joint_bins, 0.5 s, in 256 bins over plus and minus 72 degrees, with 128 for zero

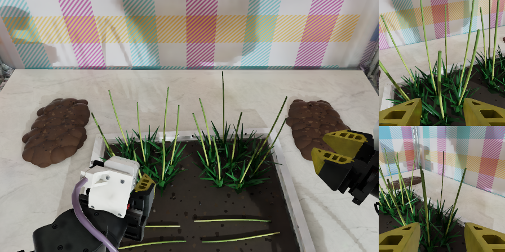R joints -14 64 11 53 -61 2, 285 -228 192, 69 72 -1, 72 -69 -1, 36. L joints -62 69 17 38 -47 -5, 252 92 156, 95 -24 -18, -26 -96 -9, 37. Camera -30 -1 585, 68 -1 -73, -1 -100 0

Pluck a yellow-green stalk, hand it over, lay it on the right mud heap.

128 128 128 128 128 128 99 139 141 133 139 139 131 98
